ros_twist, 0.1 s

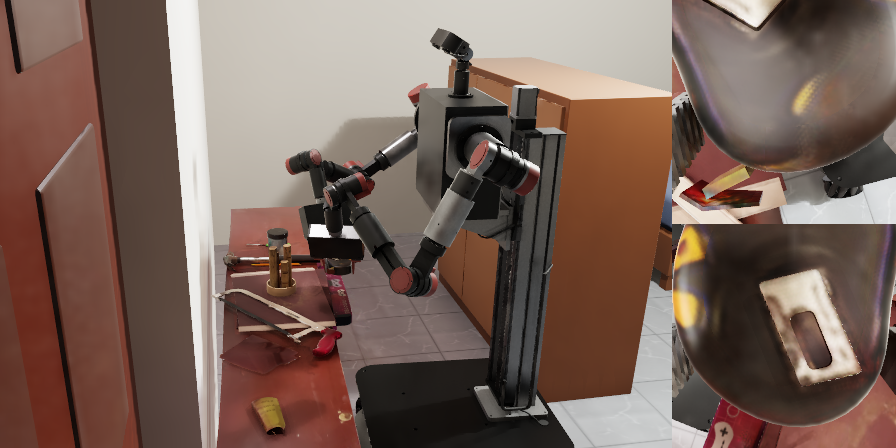R 339 24 144, -17 43 -89, 93 36 0, 70. L 333 83 141, -12 -49 -86, -97 23 0, 66. Camera 514 1775 889, -9 -93 -34, -99 10 0

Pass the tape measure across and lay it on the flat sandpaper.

right_twist: {linear: {x: 0.015, y: -0.039, z: 0.038}, angular: {x: 0.00, y: 0.00, z: 0.00}}
right_gripper: {position: 0.070}
left_twist: {linear: {x: 0.000, y: 0.000, z: 0.000}, angular: {x: 0.00, y: 0.00, z: 0.00}}
left_gripper: {position: 0.056}
